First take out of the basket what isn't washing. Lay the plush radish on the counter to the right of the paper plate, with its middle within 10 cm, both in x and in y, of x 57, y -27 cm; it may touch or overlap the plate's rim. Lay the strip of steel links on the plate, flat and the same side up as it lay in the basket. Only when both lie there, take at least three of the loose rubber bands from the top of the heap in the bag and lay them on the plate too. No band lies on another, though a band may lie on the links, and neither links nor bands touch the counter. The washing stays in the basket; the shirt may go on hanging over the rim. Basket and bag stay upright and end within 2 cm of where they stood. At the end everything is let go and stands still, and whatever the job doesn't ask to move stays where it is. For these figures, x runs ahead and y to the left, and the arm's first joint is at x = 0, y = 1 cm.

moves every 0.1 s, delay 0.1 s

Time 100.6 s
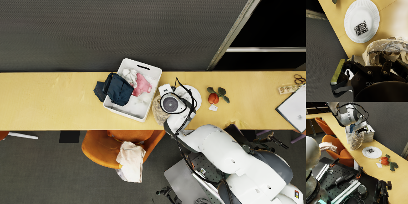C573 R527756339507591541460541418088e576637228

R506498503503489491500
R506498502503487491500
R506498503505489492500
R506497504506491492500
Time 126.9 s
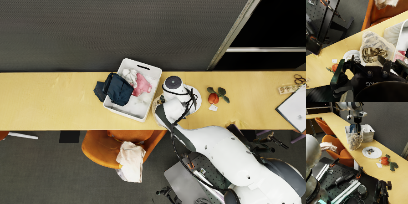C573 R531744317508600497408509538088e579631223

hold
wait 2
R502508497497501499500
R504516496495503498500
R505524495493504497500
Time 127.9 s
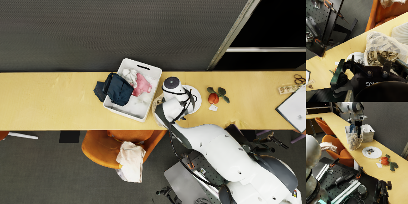C573 R535752315514598490410517541088e576635225

R499504497495500497500
R501498497495498496500
R504494499495497494500
R505493501496496493500
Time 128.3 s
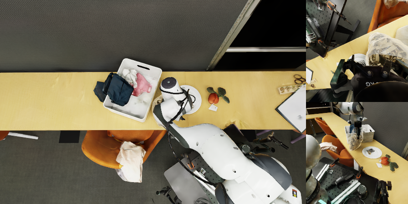C573 R536754313518597487411522540088e574637226

R506493502496496493500
R505494502497497494500
R505494502498498495500
R503496503498499497500
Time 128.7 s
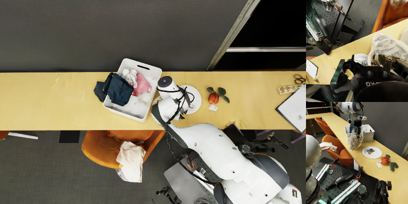C573 R538752312526595484411530535088e573639226

R502497504
R500497504500500501500
R499496505502500505500
R496497505502500505500
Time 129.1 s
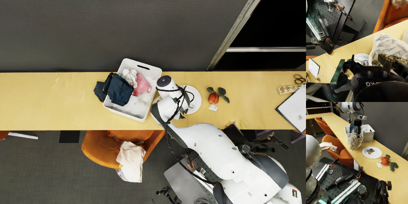C573 R539751312527595483412532535088e573639226

R493499505502500506500
R491500502501500506500
R489501501501500506500
R488502501501500507500
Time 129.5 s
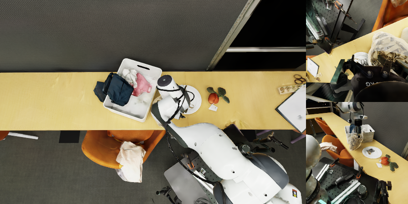C573 R538751314526595485411530536088e573639226

R487502500500500507500
R488502499500500506500
R490502498499500506500
R491502498499500505500
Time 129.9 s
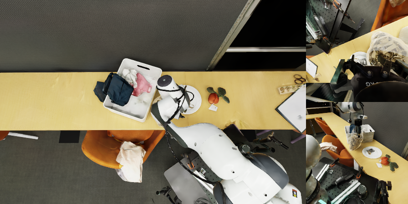C573 R537751314525596486411528536088e573639226

R492502499499500505500
R492502499499500505500
R492502499499500505500
R494501499499500505500
R497500499499499503500
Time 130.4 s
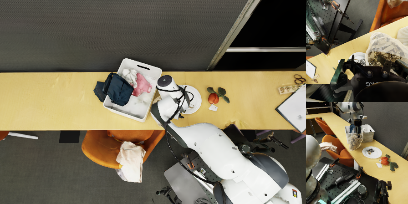C573 R535751314523596486411526536088e573639227

hold
R500498498
R500498498
R500499498
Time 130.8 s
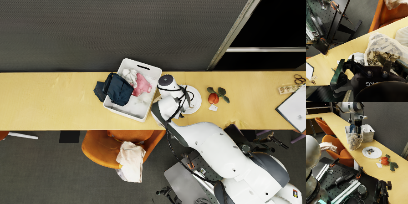C573 R535751314521597486410525536088e574639227

hold
hold
hold
hold
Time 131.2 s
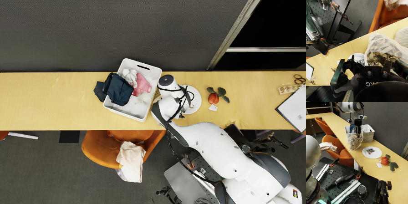C573 R535751314520597485410524535088e574638227

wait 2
R500505500499500497500
R500509499498500493500
R501513498496500489500
R502515500496500486500
R502513504496500484500
R503511506496500482500
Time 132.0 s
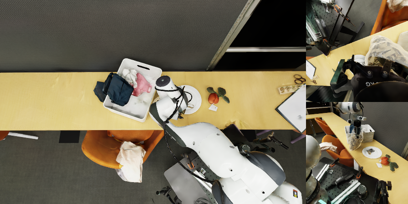C573 R535753311525595481411530533088e572641228

R503508508498501485500
R502505510500501489500
R502505509501501492500
R502505509501501494500
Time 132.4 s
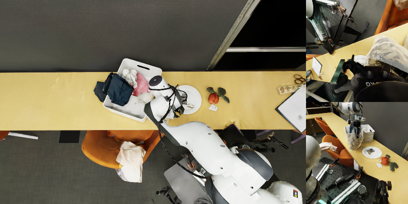C573 R535754311534591478414540531088e569647230

R504504507500501490500
R506503506498501487500
R506502506498501485500
R504499506498500486500
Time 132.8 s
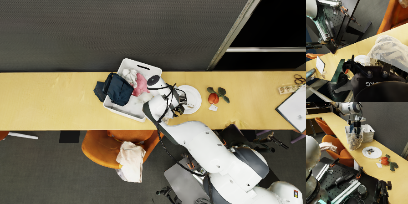C573 R537755311539589476416546530088e568650232

R503497506498500487500
R503496506498500487500
R503497506499500490500
R501499506500500493500
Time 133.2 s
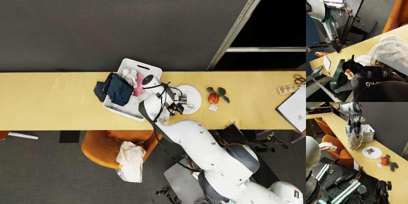C573 R538754310547584473421554529088e566657235

R501500506501500495500
R501500505502500496500
R501497505502500496500
R501495504501500496500
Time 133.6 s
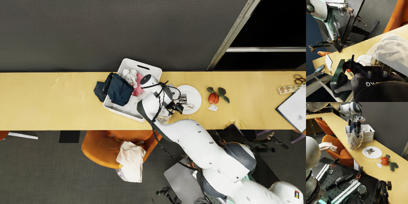C573 R538754311550582472423557528088e565660236

R501493503501500496500
R501491502500500496500
R501489502
R501488501501501498500
